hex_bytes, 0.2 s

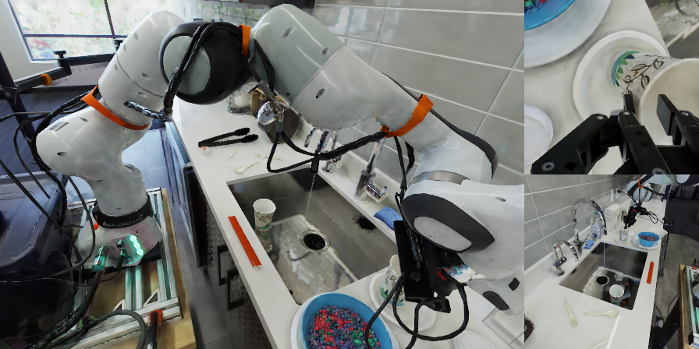R 362 498 339, 5 94 34, 15 -34 93, 29. Camera 774, 3 55 83, 100 -5 0

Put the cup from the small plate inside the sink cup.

7FC7FD817800800800ADB
